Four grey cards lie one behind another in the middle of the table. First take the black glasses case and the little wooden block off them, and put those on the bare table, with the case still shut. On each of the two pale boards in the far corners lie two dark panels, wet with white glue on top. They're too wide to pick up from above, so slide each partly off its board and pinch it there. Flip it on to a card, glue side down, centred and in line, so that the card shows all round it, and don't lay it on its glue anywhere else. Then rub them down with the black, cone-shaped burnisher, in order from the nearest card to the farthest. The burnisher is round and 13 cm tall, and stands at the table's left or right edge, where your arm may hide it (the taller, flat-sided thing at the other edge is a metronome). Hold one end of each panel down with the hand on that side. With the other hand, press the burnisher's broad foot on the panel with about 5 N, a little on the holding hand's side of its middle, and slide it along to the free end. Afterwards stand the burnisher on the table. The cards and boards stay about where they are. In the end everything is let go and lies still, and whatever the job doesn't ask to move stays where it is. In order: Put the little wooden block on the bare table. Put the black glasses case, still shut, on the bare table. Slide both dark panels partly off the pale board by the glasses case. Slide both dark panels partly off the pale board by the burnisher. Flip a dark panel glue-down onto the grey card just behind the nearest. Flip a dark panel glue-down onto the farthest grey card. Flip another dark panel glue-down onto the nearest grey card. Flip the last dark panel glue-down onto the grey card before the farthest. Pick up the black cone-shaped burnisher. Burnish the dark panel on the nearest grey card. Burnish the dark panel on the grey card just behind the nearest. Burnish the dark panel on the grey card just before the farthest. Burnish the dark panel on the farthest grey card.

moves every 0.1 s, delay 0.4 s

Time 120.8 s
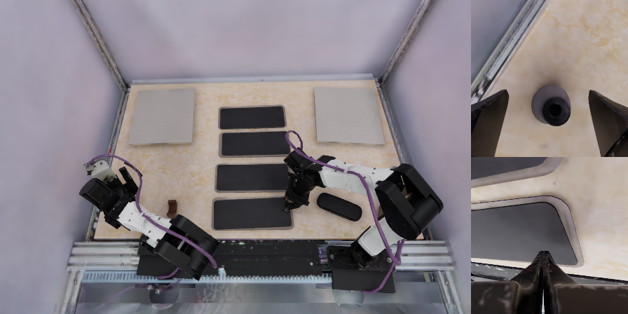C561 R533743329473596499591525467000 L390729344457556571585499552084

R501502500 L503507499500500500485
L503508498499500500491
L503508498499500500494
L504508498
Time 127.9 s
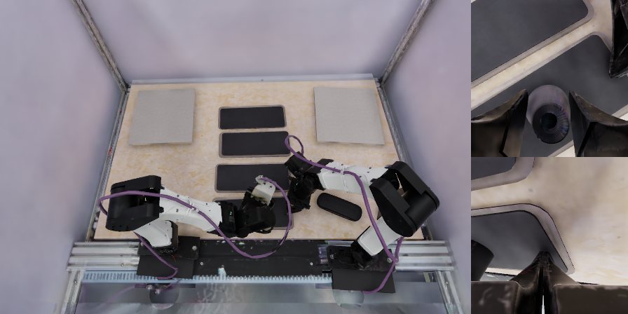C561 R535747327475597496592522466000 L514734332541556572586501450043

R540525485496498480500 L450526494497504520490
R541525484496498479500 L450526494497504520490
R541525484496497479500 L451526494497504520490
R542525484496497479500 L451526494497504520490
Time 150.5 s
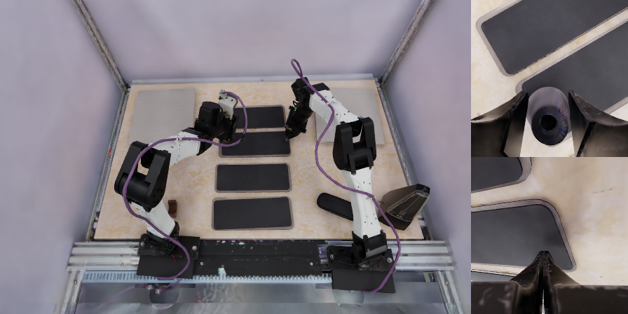C561 R539744401474596505591526467000 L487724403542556572587500450042

R500495501 L500504500
R500495501 L500503500
R500496501 L500503500
L500503500
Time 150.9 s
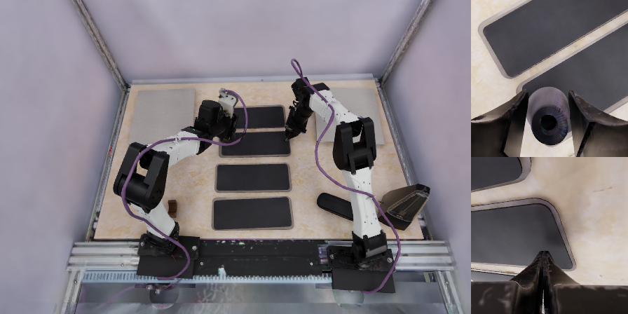C561 R539744401474597504591526467000 L488722403542556572586500450042

L500503500
R500502500 L500503500
L500503500
L500503500
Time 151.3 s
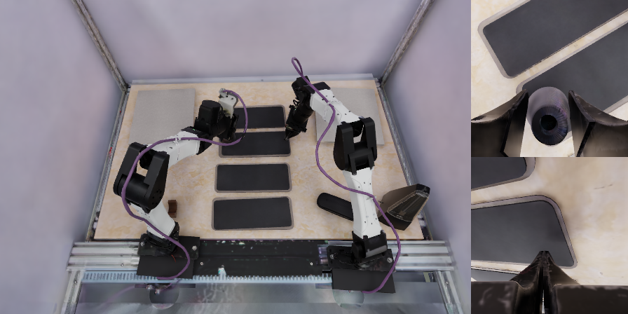C561 R539742401474596506591527467000 L488722403542556572586500450042

L500503500
L500503500
L500503500
L500503500
L500502500
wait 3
R500497513505502499500 L505502507499499500490
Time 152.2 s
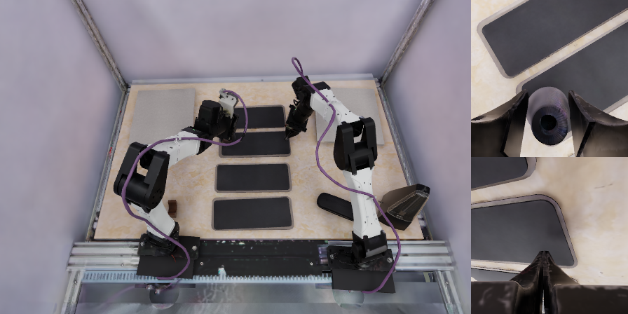C561 R539742401474596506591527467000 L488723403542556571586500449042

R500492527509503499500 L511503513498498500490
R497487554521507499500 L525502529498498501490
R495486576531510499500 L538496542498498501490
R494498580534512498500 L546493551
R494504580535512498500 L547494552498497501490
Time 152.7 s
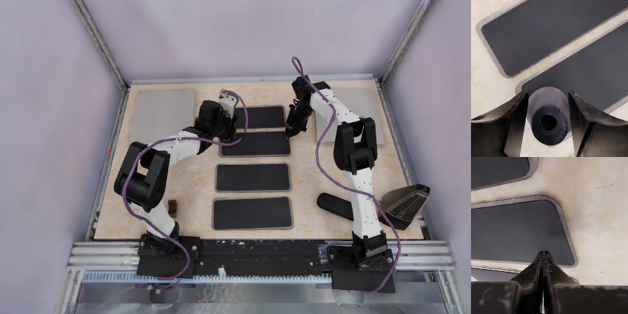C561 R539740403474596509591528468000 L488725404542557571586500449042

R495516562527510498500 L544496551498496500490
R495530543518507498500 L542496550499496500490
R496540520507505498500 L533505537499497499490
R496543506501503498500 L525513524499497500490
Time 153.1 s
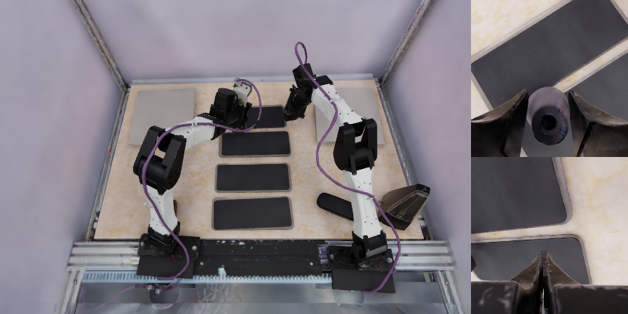C561 R538733423476589539588537471000 L504723420544556570585500447042

R495535500 L512521507497497501490
R494525500 L506521500497497501490
R494519502 L502510499498497501490
R494519501 L500500500499497500490
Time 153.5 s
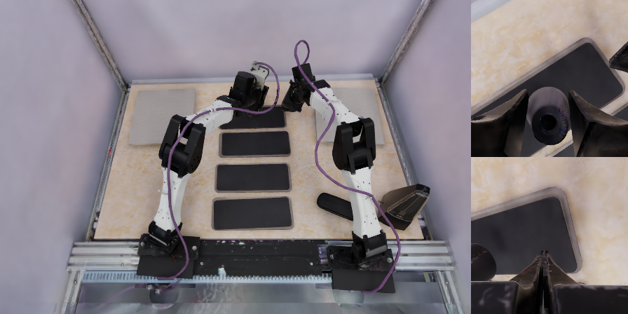C561 R539737432480583552587540471000 L517724435545553572585500447042

R494520500 L500497501500497500490
R494520499 L500497501500497499490
R494519498 L500497501500497499490
R496515498 L500497501500497499490
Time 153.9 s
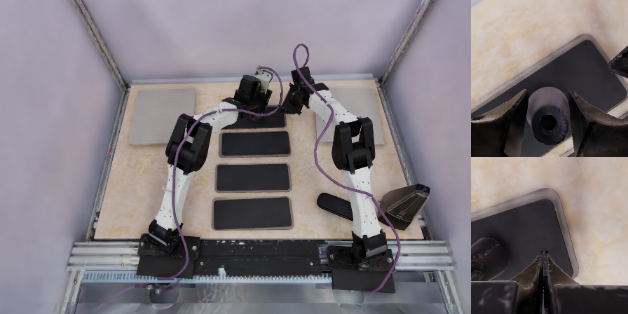C561 R539739432480583552587540470000 L518730435544556570585500447042

R498506500 L500497501
R501499502 L500497501
R502496502 L501498501
R502496501 L501498500
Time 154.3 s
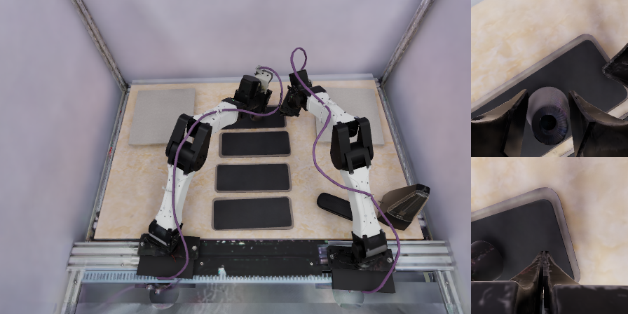C561 R537744432481584551587539470000 L518730435544556570585499448042

R502497500 L500498501
R502497500 L500498501
R502497500 L500498501
R502497500 L500498501
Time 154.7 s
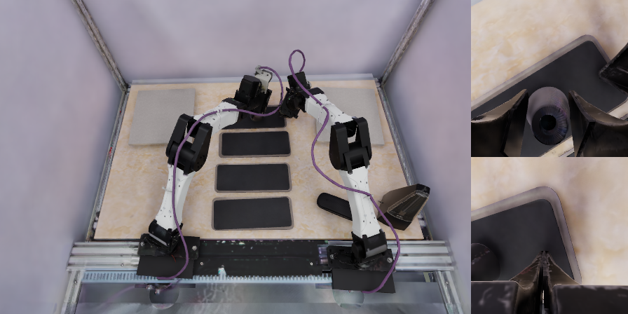C561 R537744432481583552587539470000 L518730435543556571586499449042

R501497500 L500498501
R501497500 L500498500
R501497500
R501497500
R501497500
R501502500 L500503500
R502508500 L499506501
R505523490494499498500 L497515499499500502490
R509536482490499495500 L495524497497499503490
R512545474486499493500 L489539491493499506490
R515557466481499491500 L483552485488499509490
R518561463480500490500 L478553483487498510490
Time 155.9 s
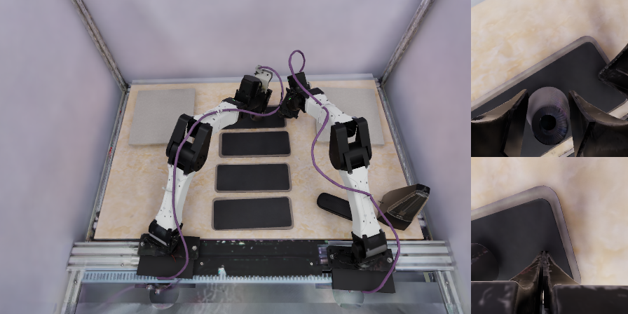C561 R537746431481584551587538470000 L518730435543556571586499449042

R520564461479500489500 L475550482487498511490
R521565459478500489500 L472548482488498511490
R524568457477500488500 L467549482488497511490
R524569456477500488500 L463549482488497512490
